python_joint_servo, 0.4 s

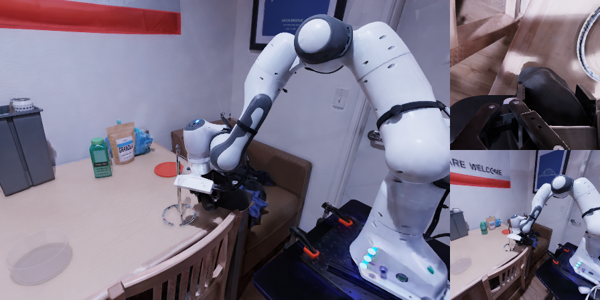R joints 0 43 19 -114 -46 144 114, 544 176 80, 3 -20 -98, 87 49 -7, 59. Camera -75 636 664, 69 -59 -42, -63 -77 6
arm.servo_j([0.004, 0.746, 0.339, -1.981, -0.811, 2.522, 1.995])
arm.gripper.move(0.059)

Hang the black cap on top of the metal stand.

arm.servo_j([-0.265, 0.360, 0.572, -2.275, -0.557, 2.661, 1.649])
arm.gripper.move(0.020)
